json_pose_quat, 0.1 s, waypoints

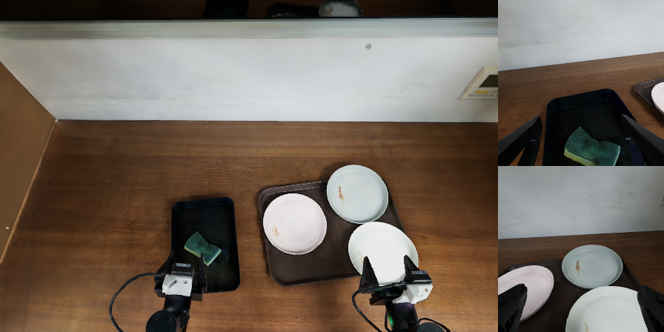R 244 -237 174, 99 5 -9, 4 -100 -9, 93. L 247 226 165, 99 -4 -15, -5 -99 -9, 67. Camera 75 59 933, 48 3 -88, 2 -100 -2
{"right": {"position": [0.244, -0.237, 0.174], "rotation": [0.047, -0.738, 0.016, -0.672], "gripper": 0.093}, "left": {"position": [0.247, 0.226, 0.165], "rotation": [0.015, -0.758, 0.049, -0.650], "gripper": 0.067}}

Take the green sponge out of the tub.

{"left": {"position": [0.264, 0.232, 0.149], "rotation": [0.074, -0.806, -0.114, -0.577], "gripper": 0.066}}
